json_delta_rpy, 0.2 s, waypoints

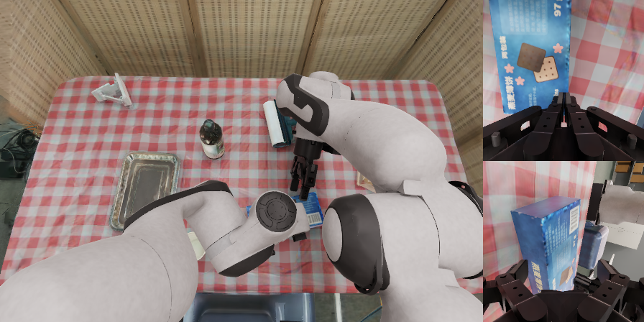R 449 -178 73, -86 13 -50, -51 -12 85, 85. L 332 -79 69, 1 0 -100, -97 -26 -1, 2. Camera 235 -27 863, 36 2 -93, 5 -100 0

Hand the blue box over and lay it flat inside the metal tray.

{"right": {"position": {"x": 2.8, "y": 2.3, "z": -18.0}, "rotation": {"roll": 0.2, "pitch": 0.0, "yaw": 0.4}}, "left": {"position": {"x": -3.9, "y": -4.4, "z": -12.0}, "rotation": {"roll": -0.3, "pitch": 0.5, "yaw": -0.1}, "grip": 0.00}}
